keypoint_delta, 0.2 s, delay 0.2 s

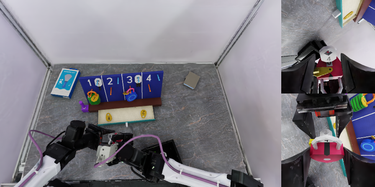R -96 725 141, -72 51 47, 20 -50 84, 66. L -132 762 168, 57 72 40, 14 -56 82, 54. Camera 877, 1 88 47, 100 -1 0

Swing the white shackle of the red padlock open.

R500500500510481534493523465 L491489494502498502501502494
